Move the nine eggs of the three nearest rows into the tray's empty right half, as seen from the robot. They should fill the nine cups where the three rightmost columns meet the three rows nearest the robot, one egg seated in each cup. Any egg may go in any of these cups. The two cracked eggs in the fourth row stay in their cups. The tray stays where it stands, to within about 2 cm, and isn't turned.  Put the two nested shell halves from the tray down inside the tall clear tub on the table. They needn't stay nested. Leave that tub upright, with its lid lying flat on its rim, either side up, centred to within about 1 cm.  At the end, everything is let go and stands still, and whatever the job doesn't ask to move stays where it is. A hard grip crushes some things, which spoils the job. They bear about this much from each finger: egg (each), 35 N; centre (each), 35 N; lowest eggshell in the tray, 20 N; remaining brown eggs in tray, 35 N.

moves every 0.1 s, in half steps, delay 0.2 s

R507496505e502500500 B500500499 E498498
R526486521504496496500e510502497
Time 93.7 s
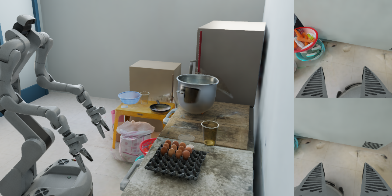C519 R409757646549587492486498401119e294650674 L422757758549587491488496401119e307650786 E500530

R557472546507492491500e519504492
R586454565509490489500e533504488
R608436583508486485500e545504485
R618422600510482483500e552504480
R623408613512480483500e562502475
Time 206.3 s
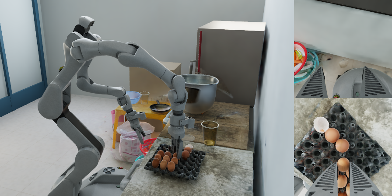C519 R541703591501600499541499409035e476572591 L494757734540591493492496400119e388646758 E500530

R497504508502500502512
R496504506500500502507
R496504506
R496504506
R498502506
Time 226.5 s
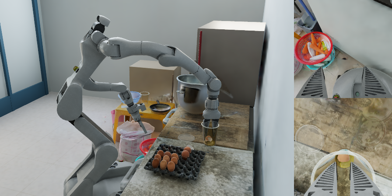C519 R600707659500600499600500506039e527583637 L494757778540591508529496404119e386646762 E500530

R499502510
R497502510
R498502506
R499502504
hold
hold
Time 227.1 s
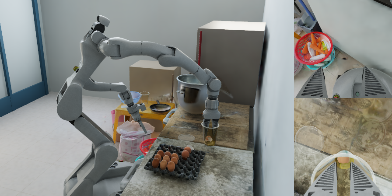C519 R600707660500600499600500506039e527584638 L494757778540591508529496404119e386646762 E500530

hold
R499502502
R499504502502500501500
R499506502
R500506500
R500506500
R500500500
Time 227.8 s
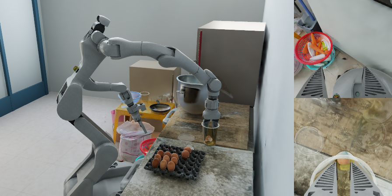C519 R600708661500600500600500506039e527585638 L494757778540591508529496404119e386646762 E500530

R500500500
R500498500
hold
hold
R498500499502500501496
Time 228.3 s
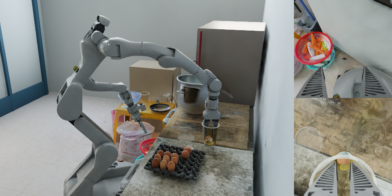C519 R600708661500600500600500506039e527585638 L494757778540591508529496404119e386646762 E500530

R499502498504500499500
R499504498
R501502498504500499500
R502500499
R503504497
R502506499
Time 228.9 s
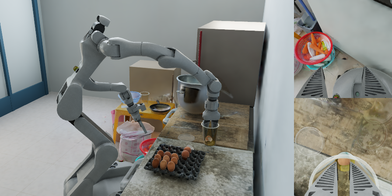C519 R599709661500600503600500507036e526585637 L494757778540591508529496404119e386646762 E500530

R500506500
R499506502
R500506500
R500506500
R499506502
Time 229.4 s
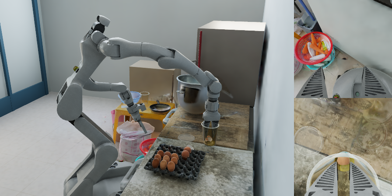C519 R600710661500600503600500507036e526586637 L494757778540591508529496404119e386646762 E500530

R499506502
R499506502
R498506499
R498506499
R500506500
